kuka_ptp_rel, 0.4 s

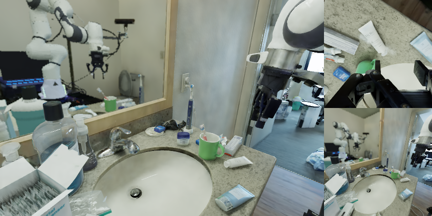R joints 4 -18 -25 -151 -3 138 -54, 406 -132 197, 10 8 -99, -56 83 1, 56. Camera 242 438 411, 69 -64 -33, -67 -74 4

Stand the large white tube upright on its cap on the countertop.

PTP_REL {A1 6.61, A2 9.47, A3 -7.46, A4 2.18, A5 17.29, A6 4.54, A7 -24.83}
GRIP(56.6)
